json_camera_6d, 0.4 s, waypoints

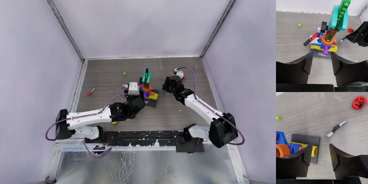R 214 -42 945, -6 -42 91, 97 21 15, 51. L -2 10 806, 17 -69 70, 97 2 -22, 55. Camera 956, -3 -49 -87
{"right": {"position": [0.214, -0.042, 0.945], "rotation": [0.253, -0.885, -0.391, 0.966, 0.208, 0.154], "gripper": 0.051}, "left": {"position": [-0.002, 0.010, 0.806], "rotation": [-0.142, -0.723, -0.676, 0.975, 0.016, -0.222], "gripper": 0.055}}

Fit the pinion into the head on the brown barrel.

{"right": {"position": [0.240, -0.047, 0.992], "rotation": [0.570, -0.791, -0.222, 0.760, 0.610, -0.226], "gripper": 0.038}, "left": {"position": [-0.059, 0.067, 0.852], "rotation": [-0.289, -0.926, -0.243, 0.953, -0.254, -0.164], "gripper": 0.061}}
